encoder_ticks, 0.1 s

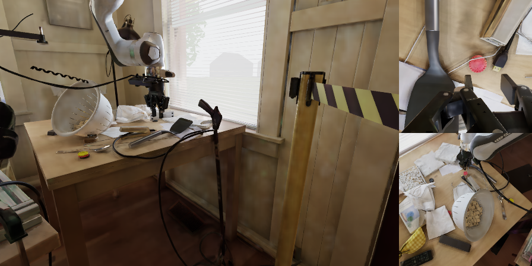R joints -21 37 23 -106 -20 142 12, 650 20 87, 3 3 -100, -3 100 3, 42. Camera -25 -707 283, 78 56 -28, 58 -81 0
1809,2473,2314,842,1817,3658,2185,42

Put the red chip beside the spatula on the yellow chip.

1862,2569,2278,954,1788,3621,2209,42
